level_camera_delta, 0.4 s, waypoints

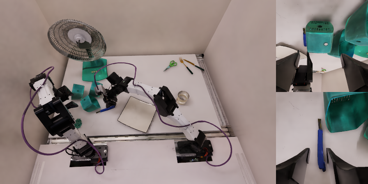R -207 888 486, -74 60 -31, -36 3 93, 32. L -392 809 467, 16 98 10, -52 0 85, 81. Camera 964, 0 84 55, 100 0 0

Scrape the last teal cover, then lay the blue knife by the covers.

R497495501501500502501 L500500500500500500501
